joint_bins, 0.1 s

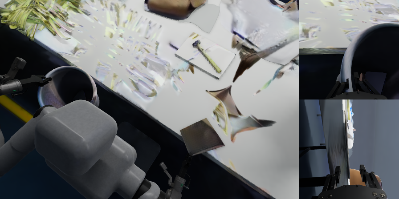R joints -54 33 0 -89 -61 -5 -56, 242 -361 7, 99 15 0, 0 -1 100, 42. L joints 79 14 -90 -119 -50 39 -66, 116 517 217, 76 -13 -64, -1 -98 18, 11. Camera 124 -150 1014, 25 17 -95, 57 -82 0

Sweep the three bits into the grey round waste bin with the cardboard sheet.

123 127 128 130 126 128 120 225 133 133 113 132 120 138 124 0
